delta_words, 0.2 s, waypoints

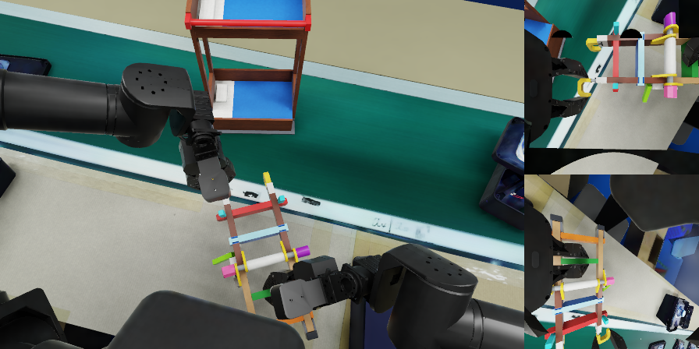R 21 750 63, -51 86 -4, -24 -10 96, 14. L -112 752 305, 2 100 2, -97 2 -25, 48. Camera 881, 0 92 39, 100 0 0

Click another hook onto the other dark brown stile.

R right 0 close 14 L right 2 near 9 tipaway 0 close 44
